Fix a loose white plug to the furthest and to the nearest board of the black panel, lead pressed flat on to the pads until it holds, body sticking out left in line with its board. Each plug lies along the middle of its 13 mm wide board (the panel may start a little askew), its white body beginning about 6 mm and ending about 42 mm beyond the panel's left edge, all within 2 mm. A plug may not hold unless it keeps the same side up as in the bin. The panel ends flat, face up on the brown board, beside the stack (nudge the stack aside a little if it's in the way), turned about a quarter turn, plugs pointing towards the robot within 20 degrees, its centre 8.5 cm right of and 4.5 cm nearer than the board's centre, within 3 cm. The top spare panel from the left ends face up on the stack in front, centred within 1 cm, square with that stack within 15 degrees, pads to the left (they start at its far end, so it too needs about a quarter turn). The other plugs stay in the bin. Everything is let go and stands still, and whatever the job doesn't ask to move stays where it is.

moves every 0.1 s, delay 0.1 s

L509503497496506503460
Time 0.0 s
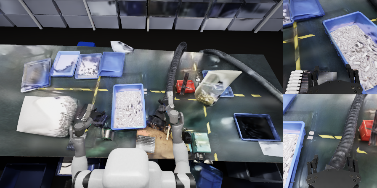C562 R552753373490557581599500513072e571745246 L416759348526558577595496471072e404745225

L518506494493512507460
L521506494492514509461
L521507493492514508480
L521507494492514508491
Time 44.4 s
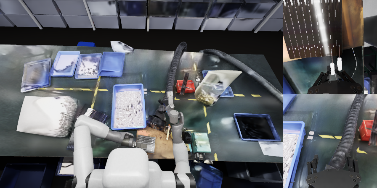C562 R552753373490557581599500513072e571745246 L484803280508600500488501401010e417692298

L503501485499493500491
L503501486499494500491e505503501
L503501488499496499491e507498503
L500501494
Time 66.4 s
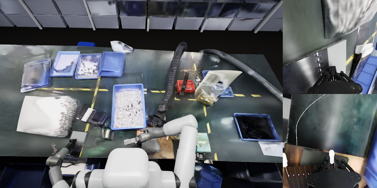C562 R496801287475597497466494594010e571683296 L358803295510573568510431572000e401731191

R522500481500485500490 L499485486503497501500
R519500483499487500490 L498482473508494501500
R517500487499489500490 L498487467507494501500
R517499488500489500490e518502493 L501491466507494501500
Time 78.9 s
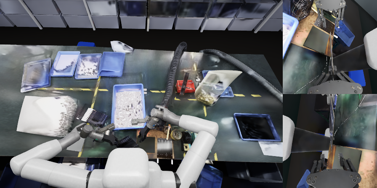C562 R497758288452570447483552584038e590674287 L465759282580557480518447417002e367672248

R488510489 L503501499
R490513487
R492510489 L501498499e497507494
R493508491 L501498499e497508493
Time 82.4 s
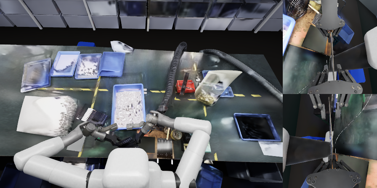C562 R489766281451570447485553584002e586681290 L466759282578558478516447417029e368673251

L500500499
hold
hold
L494495502
L487490504
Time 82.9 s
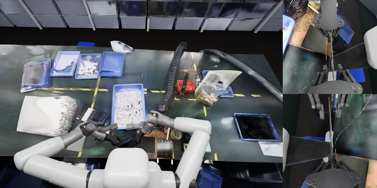C562 R489766281451570447485553584002e587681289 L466758282578558476515447417030e368673250

R504500497497507502498 L484488506
R507501494493515504498 L484488506
R511503493491518504498 L484488506
R511504492492517505498 L484488506
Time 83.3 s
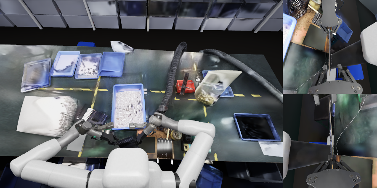C562 R491767280439563452496559581002e594684284 L459754284578558476515447417030e366676242

R509503494493514504498 L477489508501496500500
R508504494494512503498 L469491509501492500500
R507503495495512503498 L466491511500491499500
R506503495496507502498 L481492509501494499500
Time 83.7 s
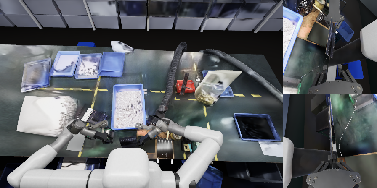C562 R493767278427556460508565576002e602687276 L448750286579559482521446418030e365683231

R505503496496507502498 L480493509501494500500
R505503497495510503498 L472492507500493500500
R508504495494512503498 L466491511501491499500
R505503495496507501498e510507485 L479493508501495499500
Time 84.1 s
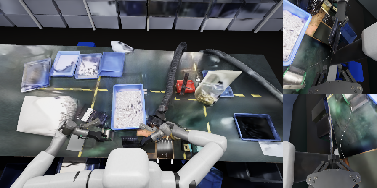C562 R495768277420550467514570570002e607689270 L437747290580559489528447420030e365689223

R505503496496507501498 L479494507501495500500
R504502498496510503498 L471493507500493500500
R507504496495511503498 L465492509500491499500
R505503496496507502498 L478495506500494500500e499487495
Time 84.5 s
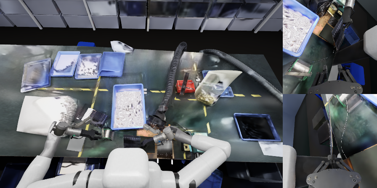C562 R497769276415545474520574564002e611691263 L427744293582558497535447423030e366691218

R505504496495510502498 L492500500
R507505496493515504498
R510508493491517505498
R509508494491517505498
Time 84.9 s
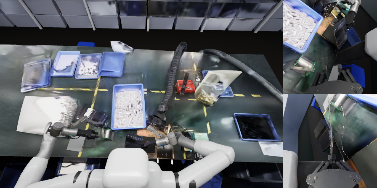C562 R499770276408538488526580554002e614692256 L424744293581559498537447424030e366689217

R509508494491517504498 Le499493502
R509509494491517504498 Le499492502
R508509494491517505498
R508509494491517505498
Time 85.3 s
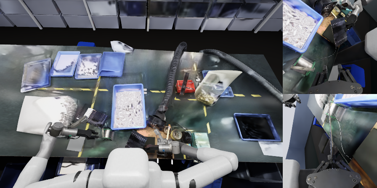C562 R502773275405530508531588537002e616694250 L424744293581559499537447424030e366687217

R508510494491516504498
R508510494491516504498
R507510495491517505498e501511488
R507511494491517505498e500513488
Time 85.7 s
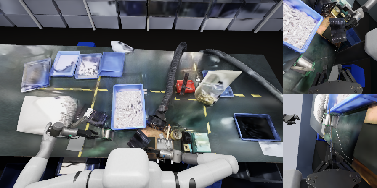C562 R504775275407526526531593521002e616697246 L424744293581559498537447424030e366687217

R506511496491517505498
R505510496491516505498
R505510497491516505498
R505511497492516505498
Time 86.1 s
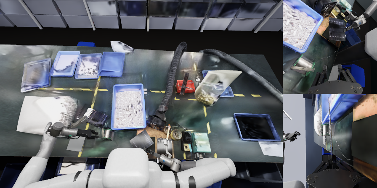C562 R507779275416523549526597500002e615704243 L424744293581559498537447424030e366687217

R504511497492516505498
R504511498491517505498
R503511498492517505498
R503512498492516505498
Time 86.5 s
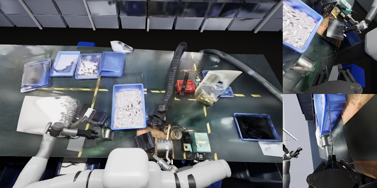C562 R510783276429523567516597483002e612711239 L424744293581559498537447424030e366687217

R502511499492514505498e493519478
R502509500494512504498e495515475
R503509499495511503498
R502508499495510503498
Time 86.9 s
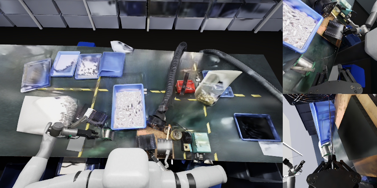C562 R511787276441525577506596473002e609718233 L424744293581559498537447424030e366687217

R501507500495510503498
R501507501496510503498e494510476
R501505500496507502498e496507474
R502504498497504501498
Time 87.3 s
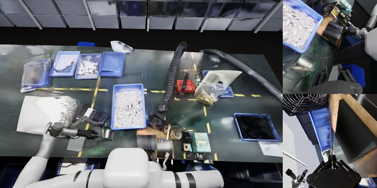C562 R512790277451528582498594467002e607722227 L424744293581559498537447424030e366687217

hold
hold
hold
hold
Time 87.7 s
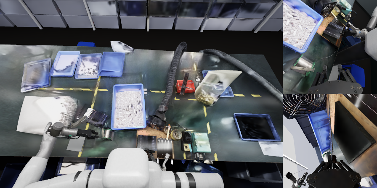C562 R512790276451528583497594466002e606723224 L424744293581559498537447424030e366687217

R497505497502500500498
R495508496504501499498
R495507496
R496506497502501500498e493506481
R497506497e493505477
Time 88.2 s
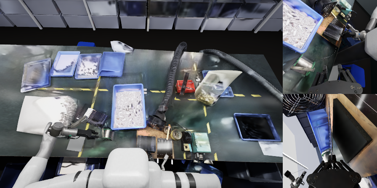C562 R510792275452525584497595470002e603726223 L424744293581559498537447424030e366687217

R499509495501502499498
R497507496
R498506498
R500506500e496502486
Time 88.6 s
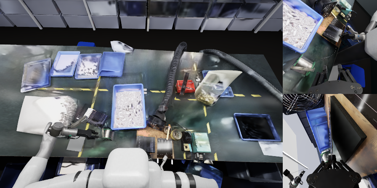C562 R508795274453523585498596472002e600728217 L424744293581559498537447424030e366687217

R500504500e497500487
R502503499
hold
hold
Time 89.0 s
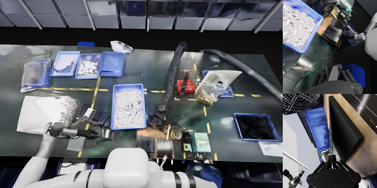C562 R508796274453523585498596473002e600728214 L424744293581559498537447424030e366687217

R501503499498499494522
R501506499496497487522
R501504500495496486516
R500502500495497487500
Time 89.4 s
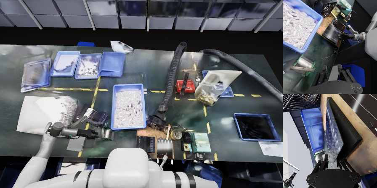C562 R509799274455535582513593467022e601727215 L424744293581559498537447424030e366687217

R502500496497498493500e505495500
R504498491e504494493
R509500487
R509500486
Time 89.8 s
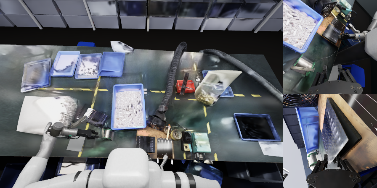C562 R510798271456540580519592465022e603725215 L424744293581559498537447424030e366687217

R509500486
R510501485
R515484490498496497500
R519466495495492495500
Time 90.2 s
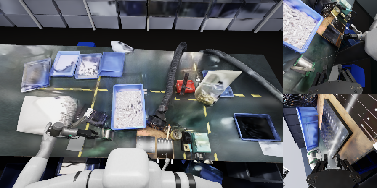C562 R514796265455542579521591464022e608717216 L424744293581559498537447424030e366687217

R527462506495491496500
R534469511495490497500
R530480511497493497500
R520487510499496498500
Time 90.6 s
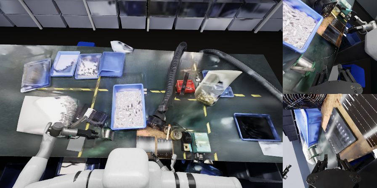C562 R524785267448549570529587460022e618700222 L424744293581559498537447424030e366687217

R513492506499497499500
R511494506
R508495504500498499500
R507495503
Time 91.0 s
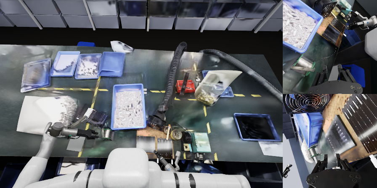C562 R530782269446551567532586460022e620690224 L424744293581559498537447424030e366687217

R507496504499499499500
R506496504
R507496504500498499500
R505497503
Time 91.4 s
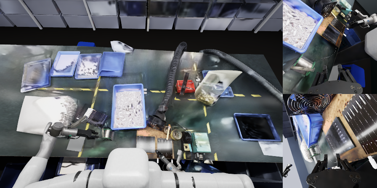C562 R533781270445553565534585460022e621686225 L424744293581559498537447424030e366687217

R503498503
R500498501
hold
hold
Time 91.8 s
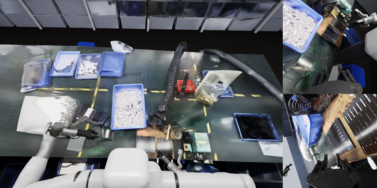C562 R533780270445553565534585460022e621684226 L424744293581559498537447424030e366687217

hold
hold
hold
hold
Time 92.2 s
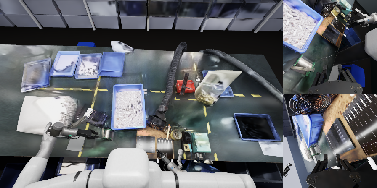C562 R533780270445552565534585460022e621684226 L424744293581559498537447424030e366687217

hold
hold
hold
hold
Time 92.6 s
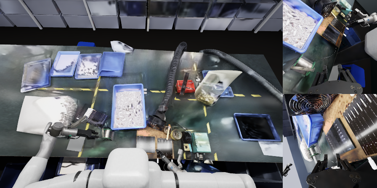C562 R533780270445552565534585460022e621684226 L424744293581559498537447424030e366687217

hold
hold
hold
hold
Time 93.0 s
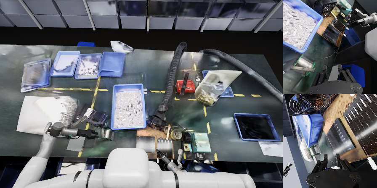C562 R533780270445552565534585460022e621684226 L424744293581559498537447424030e366687217

done
